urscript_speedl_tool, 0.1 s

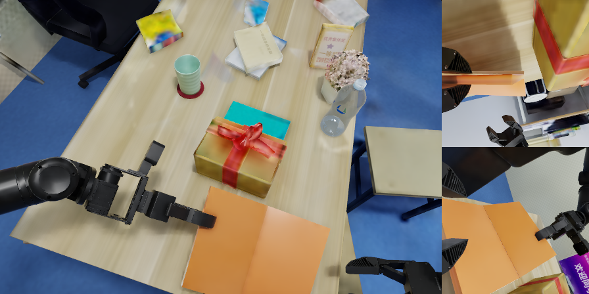R 258 622 21, -94 33 9, 22 37 90, 51. L -26 642 149, 88 43 -18, 35 -86 -36, 10. Camera 750, 0 89 46, 100 0 0

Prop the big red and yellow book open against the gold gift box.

speedl(in_tool([-0.012, 0.005, 0.002, -0.02, 0.44, 0.45]), a=5) # right
rq_move(116) # right
speedl(in_tool([-0.034, 0.013, -0.023, -0.42, 0.19, 0.40]), a=5) # left
rq_move(255) # left
